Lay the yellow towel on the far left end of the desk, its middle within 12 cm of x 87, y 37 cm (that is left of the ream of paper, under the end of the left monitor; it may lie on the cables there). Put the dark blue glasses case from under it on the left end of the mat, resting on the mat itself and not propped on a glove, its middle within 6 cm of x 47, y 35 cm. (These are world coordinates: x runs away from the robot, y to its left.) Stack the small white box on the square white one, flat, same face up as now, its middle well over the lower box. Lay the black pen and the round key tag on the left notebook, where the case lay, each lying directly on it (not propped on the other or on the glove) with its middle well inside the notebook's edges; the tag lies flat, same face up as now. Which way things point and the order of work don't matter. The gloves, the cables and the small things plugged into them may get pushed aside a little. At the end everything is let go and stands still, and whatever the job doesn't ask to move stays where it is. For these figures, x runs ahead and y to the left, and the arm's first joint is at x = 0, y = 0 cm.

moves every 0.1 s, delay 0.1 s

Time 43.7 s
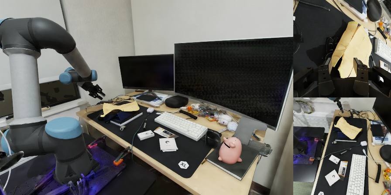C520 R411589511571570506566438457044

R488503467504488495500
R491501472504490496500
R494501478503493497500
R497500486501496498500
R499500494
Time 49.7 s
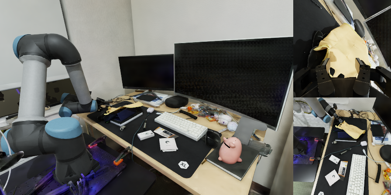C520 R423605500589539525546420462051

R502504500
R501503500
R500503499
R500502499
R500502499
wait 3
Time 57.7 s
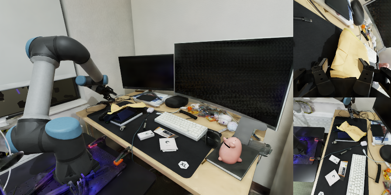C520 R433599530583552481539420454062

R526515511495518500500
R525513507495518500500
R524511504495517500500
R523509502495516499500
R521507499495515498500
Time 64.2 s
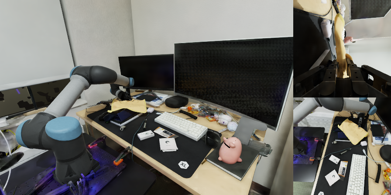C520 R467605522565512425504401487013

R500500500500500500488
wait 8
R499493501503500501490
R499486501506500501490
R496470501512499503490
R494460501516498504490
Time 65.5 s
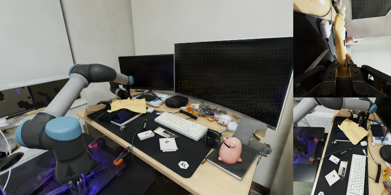C520 R466603522565515426504401484012

R489449502518495506490
R486446504518493506490
R479447507518490506490
R475450510519488505490
R469455514517486505490
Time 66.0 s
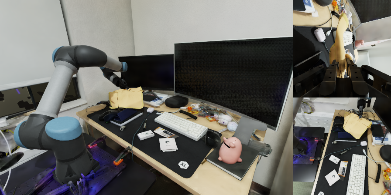C520 R461582524568539438514410459012

R467458516516484506490
R478475512509490504490
R491490505504495502490
hold
hold
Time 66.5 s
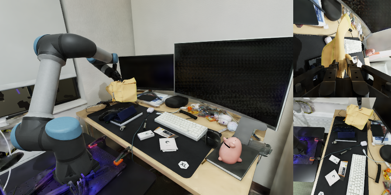C520 R450566529574554460528421445012

hold
hold
hold
hold
hold
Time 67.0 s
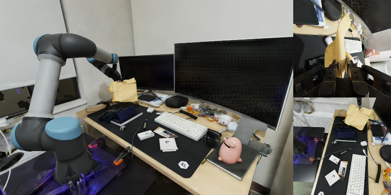C520 R450567529574554461528421445012

hold
hold
R498501504501499500490
R490504514502496502490
R479508530504490503490
R466511545505485505490
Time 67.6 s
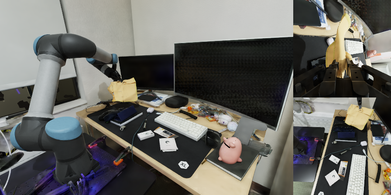C520 R449567532575555464531422445012

R456511555507480505490
R446510561507477506490
R439507562508474505490
R433504561508473504490
R432500555508474503490
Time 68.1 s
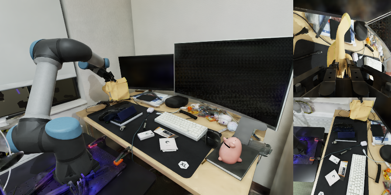C520 R430571555577563492552431450012

R435497547507476502490
R442495537506479500490
R454495527505483499490
R470496516504490500490
R486498507502496500490
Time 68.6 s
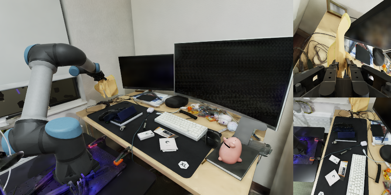C520 R403570576572563528569436465012

R495500502
R498500501
R498500500
R498500500
hold
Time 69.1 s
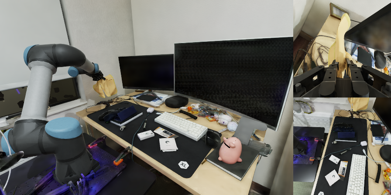C520 R400570578572563530569437466012

hold
hold
R503502508500499501490
R512506528501499502490
R526513552502498503490
R538518568503498503490
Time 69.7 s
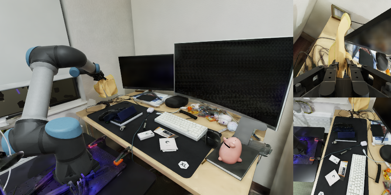C520 R402571583571563531571438466012

R545521568503498503490
R543520558503498503490
R532515537502498502490
R517508517
R506502504
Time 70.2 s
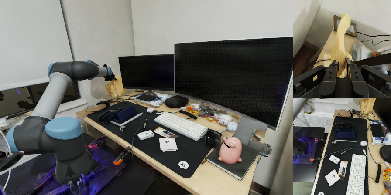C520 R418579607567565536574443466012

R502500500
hold
hold
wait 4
R505519504501504501490
R513560511503512504490
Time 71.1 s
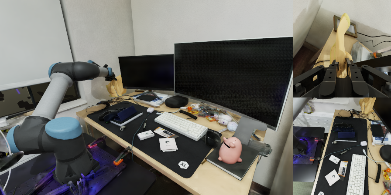C520 R420580608567565536574443466012

R522599515504520507490
R521594510504519507490
R512555503502510504490
R502521499
R498514498
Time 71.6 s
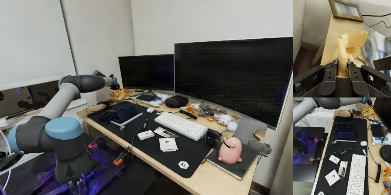C520 R427606613569567527569451447012

R497515497
R497516497
R497517497
R496516497
R496516497
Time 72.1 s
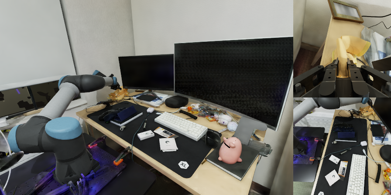C520 R427606613569567527569451447013

R496517497
R496516497
R496517497
R496517497497500501490
R496517497
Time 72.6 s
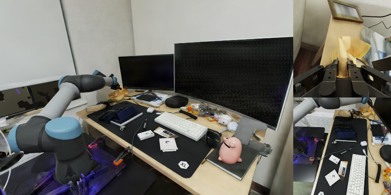C520 R427605613569567527569451447013

R496517497
R496517497
R496517497
R496517497
R496517497
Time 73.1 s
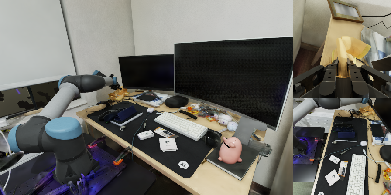C520 R427605613569567527569451446013

R496517497
R496517497
R496517497
R496517497
R496517497
R496517497
R496517497
R496517497
R496517497
R496517497
R496517497
R496517497
R496517497
R496517497
R496517497
R496517497
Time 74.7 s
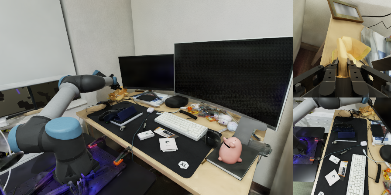C520 R427605613569567527569451446012

R496517497
R496517497
R496517497
R496517497
R496517497
R496517497
R496517497
R496517497
R496517497
R496517497
R496517497
R496517497
R496517497
R495517497
R495517497
R496517497
R495517497
R495517497
R495517497
R495517497
R495517497
R495517497
R495517497
R495517497
R495517497
R495517497
R495517497
R495517497
R495517497
R495517497
R495517497
R495517497
R495517497
R495517497
R495517497
R495517497
R495517497
R495517497
R495517497
R495517497
R495517497
R495517497
R493501496497497500490
R490486495496495499490
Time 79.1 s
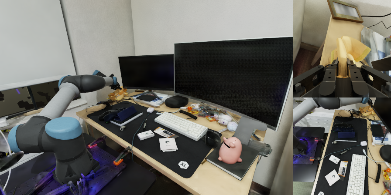C520 R428605613569567527569451446012

R486470492494490496490
R483463490493486493490
R481457487493482489490
R480454486494481488490
R483466487494483486490
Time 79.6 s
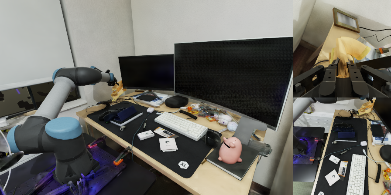C520 R423592610570564532572442462012

R486478490494485485490
R493495494496490487490
R497501497497493490490
R500505499498496492490
R499506499498496492490
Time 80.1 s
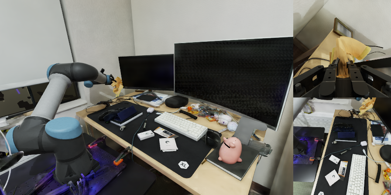C520 R419584606574552543564425482012

R499507499498497493490
R499506499499498496490
R500506500499499497490
R500506500499500497490
R501507500498500496490
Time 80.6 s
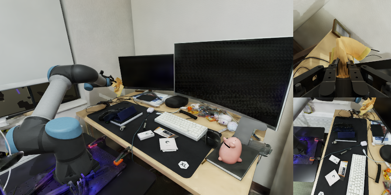C520 R419586606576547545558420485012

R501506500499500497490
R501505500499499497490
R501504501
R501504500499500497490
R502504500
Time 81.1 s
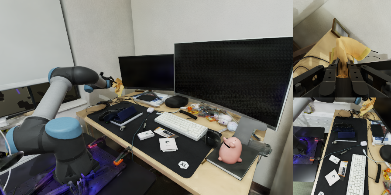C520 R419587606578544545554417487012

R502504500499500498490
R502504501499500498490
R503505500
R503505500500500498490
R503505500499500498490
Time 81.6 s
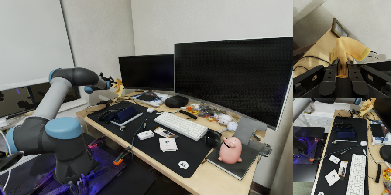C520 R419588606579542545552416488012

R504505500499500497490
R504504500
R504505500499500498490
R505504500
R505504500
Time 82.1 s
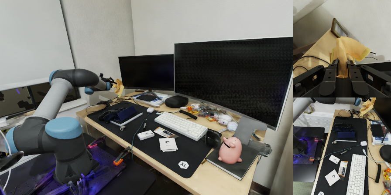C520 R419589606580540545550414489012

R505502499
R505503499
R505502499
R505501500
R505501500
R505501499
R505502499
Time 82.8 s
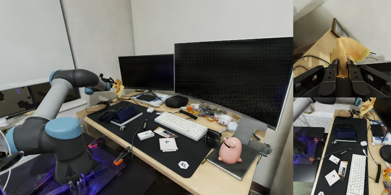C520 R419590606580540545550414489012

R505502499
R505501500
R505501500
R505501500
R505501499
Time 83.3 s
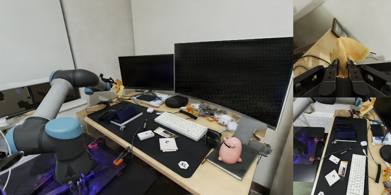C520 R419590606580540545550414489012

R505501499
R505501499
R505500500
R505500500
R505500500
R505501499
R505501499
R505501499
R505500500
R505500500
R505501499
R505501499
R505501499
R505500500
R505500500
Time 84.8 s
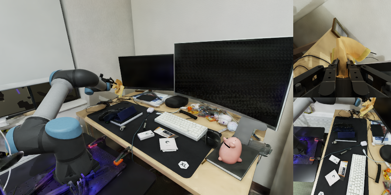C520 R419590606580540545550414489012

R505500499
R505501499
R505501499
R505500500
R505500500
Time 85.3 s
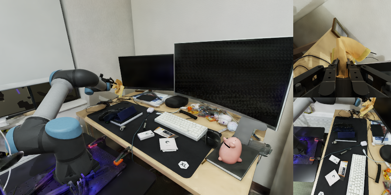C520 R419590606580540545550414489012

R505500500
R505501499
R505501499
R505501499
R505500500
R505500500
R505500500
R505501499
R505501499
R505501499
